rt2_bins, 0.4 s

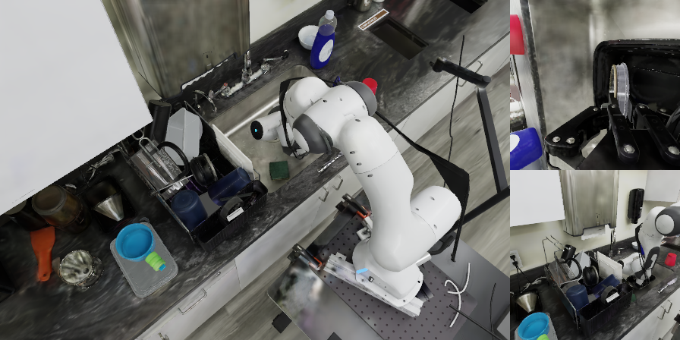R 542 -316 75, -10 -81 -58, 8 57 -82, 16. Camera 69 466 1367, 32 -32 -89, -70 -71 0

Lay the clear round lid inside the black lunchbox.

0 128 128 128 128 128 128 255
